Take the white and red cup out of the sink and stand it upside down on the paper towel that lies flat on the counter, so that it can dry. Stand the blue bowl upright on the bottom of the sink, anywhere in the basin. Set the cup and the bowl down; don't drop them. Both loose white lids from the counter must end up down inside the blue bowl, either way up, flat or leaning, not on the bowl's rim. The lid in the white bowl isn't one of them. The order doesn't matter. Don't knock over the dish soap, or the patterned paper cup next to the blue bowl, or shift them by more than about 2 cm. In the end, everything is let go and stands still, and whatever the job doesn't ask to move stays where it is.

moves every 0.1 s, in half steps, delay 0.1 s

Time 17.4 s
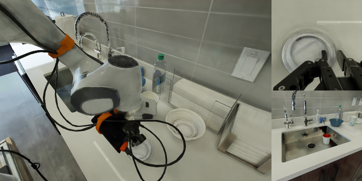C538 R490623324500600500431500573016e409477298

R499496497500500500484
R499496497500500500489
R499498497500500500490
R497470501500500500490
R497442503
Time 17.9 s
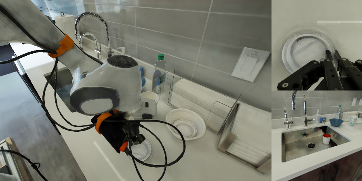C538 R490622323500600500431500573010e407476297

R487396525
R476362545
R467348575
R466346598
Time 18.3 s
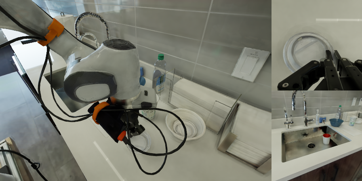C538 R489607329501600502431499572010e399473294

R465366619493502502491
R467386630493502502491
R474414641493504502491
R481434650492504504491
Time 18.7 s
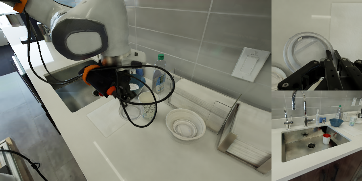C538 R483588350501600504430498571009e390470293

R490456657490504503491
R496474664490504503491
R504498671490506503491
R510516673490506503491
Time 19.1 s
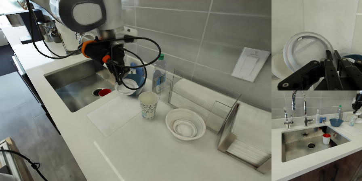C538 R478580374501600504429498571009e392472299

R515538675490506503491
R520554674490506503491
R524574667489506502491
R526590662489506502491
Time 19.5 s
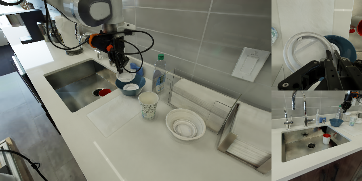C538 R476584399501600505430497571009e401478311

R528598626489504502491
R526602594489504500491
R526574553489506500491
R524546529492506499491
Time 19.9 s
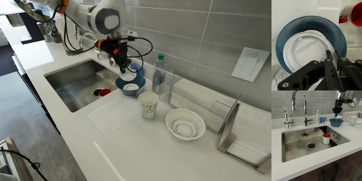C538 R477598415499600503430497571009e409488322

R520520515492506497491
R516508510492504497491
R511506504492504497491
R510510501492504497491
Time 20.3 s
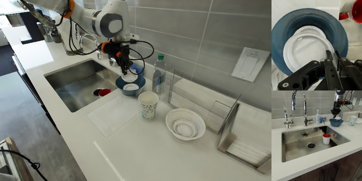C538 R479599417499600503430497571009e411491325

R506512502492504497491
R504512501494502498491
R502508501
hold
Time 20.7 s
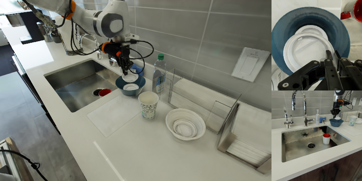C538 R479600417500600500431500572009e412492326

R503498497
R503496497
R501496496
R499498497
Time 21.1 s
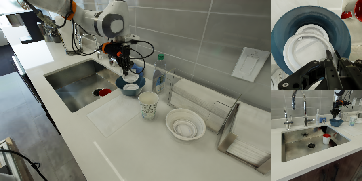C538 R480600417500600500431501573009e412493327

R497498497
R496498499
R497498497
R497498497
R497498497
R497498497
R497520497
R497542497
R499564497
R501580503
R506580508
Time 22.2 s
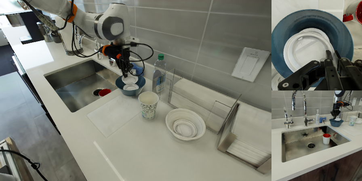C538 R479606415499600498431501572009e413494327

R507572511
R509550512
R509528512
R509514512
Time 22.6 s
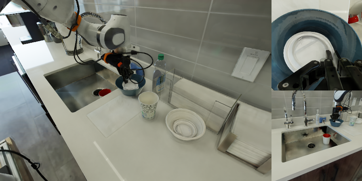C538 R479614415499600498431501572009e415497329

R509506512
R507506511
R506508508
R503508503
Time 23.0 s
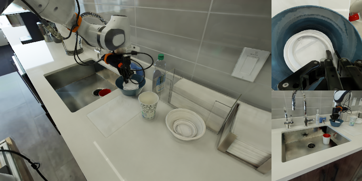C538 R480614417500600499431501572009e415497330

R502508501
R500504500
hold
hold
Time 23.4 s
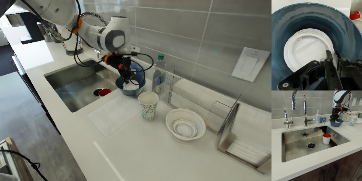C538 R480615417500600500431500572009e415498330

hold
hold
R498498499499502502521
R498498499499502502521
R498480499499500502521
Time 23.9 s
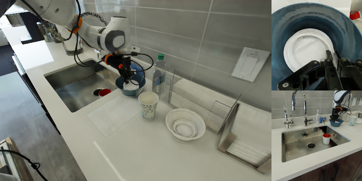C538 R480615417500600500431500572018e415497330

R498464499499500502512
R498448499
R497436497497500501500
R490438499491500497500
